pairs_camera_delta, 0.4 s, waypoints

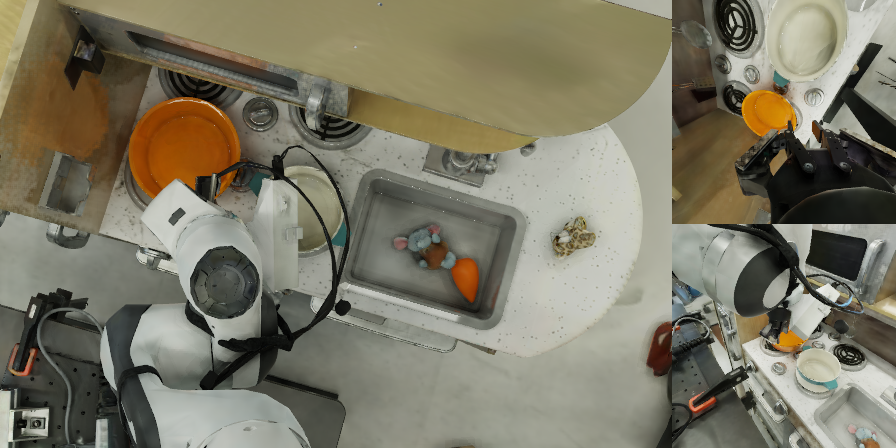R -174 -8 1209, -17 -19 97, 1 98 20, 39. Camera 1335, 0 -8 -100

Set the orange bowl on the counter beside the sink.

position x=-20 y=-8 z=+25 rotation rx=+1.0 ry=-0.6 rz=-1.5 grip=+1
